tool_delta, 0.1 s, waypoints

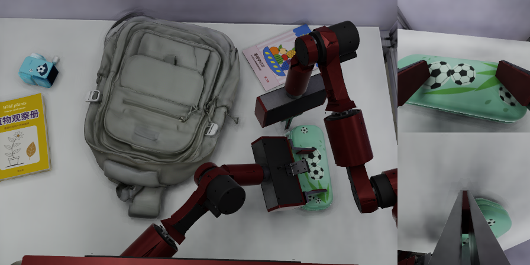R 216 930 368, 5 99 -12, 93 -1 37, 0. L 270 911 240, 87 46 16, 18 0 -98, 92. Camera 969, 0 94 35, 100 0 0

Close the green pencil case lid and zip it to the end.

R493497466503499519573 L496502500501499499499
